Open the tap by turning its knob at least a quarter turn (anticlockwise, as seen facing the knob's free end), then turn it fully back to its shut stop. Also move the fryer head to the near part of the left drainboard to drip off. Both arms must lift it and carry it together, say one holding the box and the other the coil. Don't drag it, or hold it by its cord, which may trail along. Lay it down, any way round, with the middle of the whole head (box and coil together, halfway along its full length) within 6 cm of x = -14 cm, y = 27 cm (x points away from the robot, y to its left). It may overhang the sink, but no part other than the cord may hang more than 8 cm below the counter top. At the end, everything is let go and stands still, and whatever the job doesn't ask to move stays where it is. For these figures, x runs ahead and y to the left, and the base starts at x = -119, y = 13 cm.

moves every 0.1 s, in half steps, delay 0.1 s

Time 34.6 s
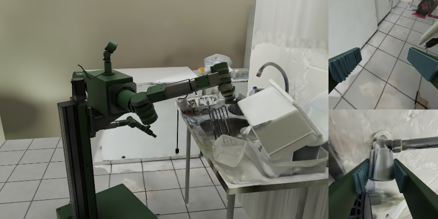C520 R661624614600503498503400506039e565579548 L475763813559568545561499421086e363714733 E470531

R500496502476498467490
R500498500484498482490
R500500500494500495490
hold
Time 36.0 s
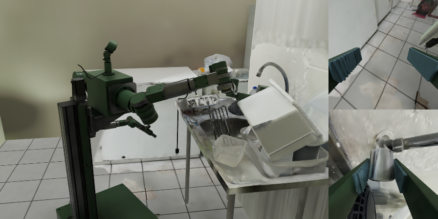C520 R661625614598520498520402497039e563577545 L475763813559568545561499421086e363714733 E470531

R500500498524504533490
R500500500524504533490
R500498500525504531490
R500500500524504533490
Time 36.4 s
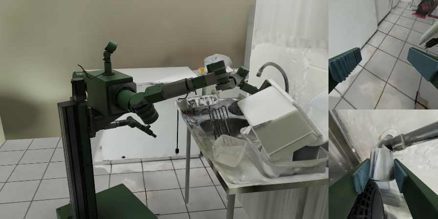C520 R661625615591541500540410484039e560576541 L475763813559568545561499421086e363714733 E470531

R500502500524506533490
R500500500524506533490
R500500500524506533490
R498500500524506533490
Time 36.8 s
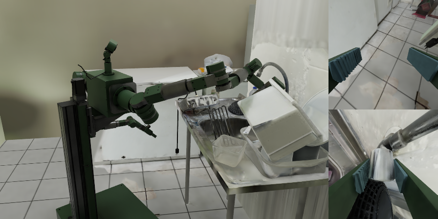C520 R661626615579561507560426470039e560576539 L475763813559568545561499421086e363714733 E470531

R498502500524506533490
R498502500524506533490
R498502500524506533490
R498502502524506533490
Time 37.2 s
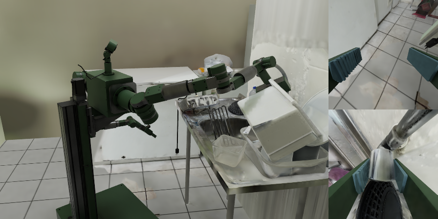C520 R660626615560578518576452457039e562579541 L475763813559568545561499421086e363714733 E470531

R498502502524506533490
R498502502522506535490
R498502502522506535490
R498502502522506535490
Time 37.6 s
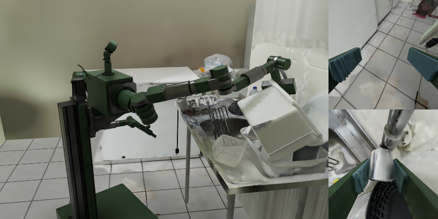C520 R660626616540586531584480449039e565582546 L475763813559568545561499421086e363714733 E470531

R500502502515504524490
R500502502509504513490
R500502500504502504490
hold
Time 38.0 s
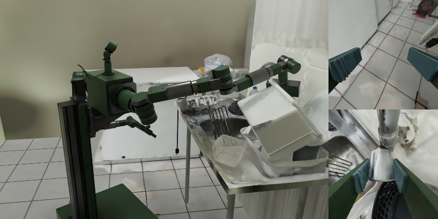C520 R659626616528588539584497447039e567583552 L475763813559568545561499421086e363714733 E470531

hold
hold
hold
R500500500500502502540 L508472487504506498460
R500500500500502502540 L517444474506512499460
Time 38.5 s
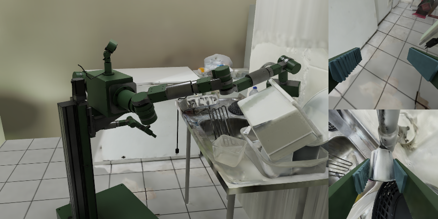C520 R659626616528588539584497446039e567583552 L475763813559568545561499421086e363714733 E470531

R493480489500502500540 L527414457510520497469
R486458482500500500520 L532396447512524497488
R462442481502500502500 L535386442515526496494
R439436485504502502500 L537380440515526496500
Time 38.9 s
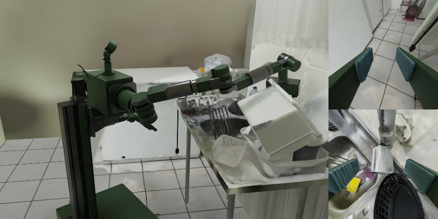C520 R657622614527589538584498445086e566582550 L482742803567562540548505413042e360713737 E470531

R416448496507506507500 L538378438513526495500
R401464506510508513500 L540376438513526495500
R393478521512506516500 L538380434515524496500
R392484531512506514500 L539382430515524496500
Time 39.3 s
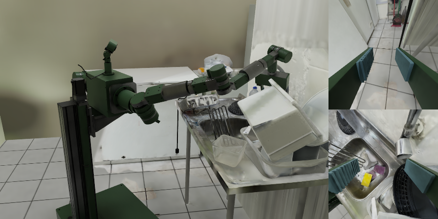C520 R639614615522588542581507442086e561579538 L490718790575557533531513406041e363712744 E470531

R398492546511508513500 L537386424513524495500
R403496557512508516500 L538386420513524495500
R411500572516508518500 L538390416515526496500
R418502581518512522500 L537392412515526496500
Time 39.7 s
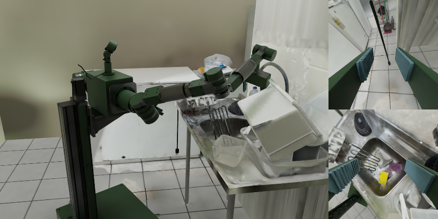C520 R619613624516586548576520438086e557580530 L497697775581553525516520403041e373711749 E470531

R425504588519512524500 L535396405515528496500
R431506593519512524500 L536400401517530494500
R434508597519512524500 L536404399517528494500
R436508599517512524500 L534406397515526496500
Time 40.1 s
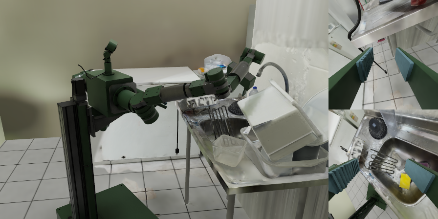C520 R601613644506579561563544436086e558581531 L505674753587548512495533406041e394706754 E470531

R438510599517512524500 L534404395513524495500
R438510599520512522500 L534404395513524495500
R440516600519514524500 L535404393515526496500
R442520600519512526500 L535406393515528494500
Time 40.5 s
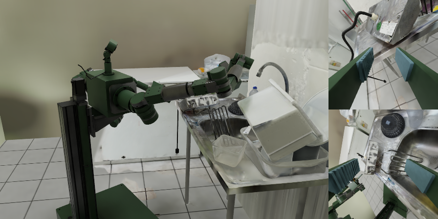C520 R590615663500571570549561438086e561581536 L512657734589545501481541411041e414698753 E470531

R446530600518510522500 L541412392519534494500e596432475
R452538599514510518500 L545418389521540494500e587428480
R459554596509506513500 L561442388515528496500
R465562593507504509500 L577466392509516495500
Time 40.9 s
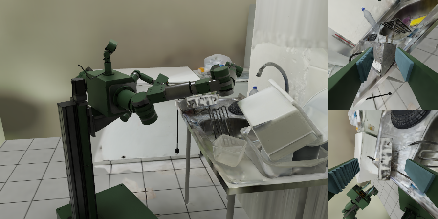C520 R577622687495560580531577444086e566583547 L522638708589543484460554426041e436683749 E470531

R472570583507504509500 L586518419506514497500
R479574574507504511500 L589562446506514499500
R487562559505504509500 L574568468506510501500e487512507
R488550547505504507500 L555554478504508498500e491506507
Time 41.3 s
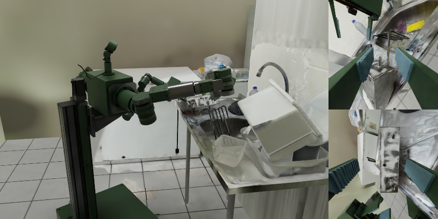C520 R572636703494555583524582447086e570588559 L540643693588542477454558433041e441680744 E470531

R495526526 L527528489
R499506508 L506508499
hold
hold
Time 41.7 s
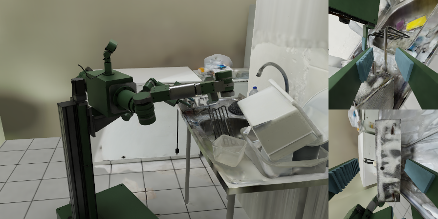C520 R571642708493554584521583449086e571591564 L545649691587542475453560435041e439681745 E470531

hold
R495520511498496500500 L524508487500498500500
R489542521498492500500 L545518475500496500500
R486552537500492500500 L558524469500496500500
R487552545500494500500 L564526469500494500500
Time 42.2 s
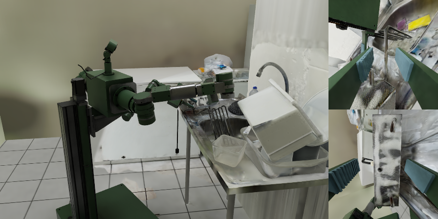C520 R570646711491554584524583449086e573594567 L552652688588542477454560435041e441680742 E470531

R489538539 L551520476
R493524529 L536514484
R495516526 L529514491
R495514526 L527512493
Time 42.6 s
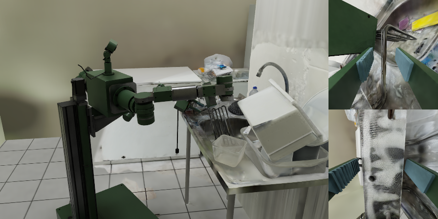C520 R568653718489554583524583449086e574599575 L561657683588542478455560434041e444678736 E470531

R497516526 L527510493
R498508516 L517504496
R498502504 L504500498
hold
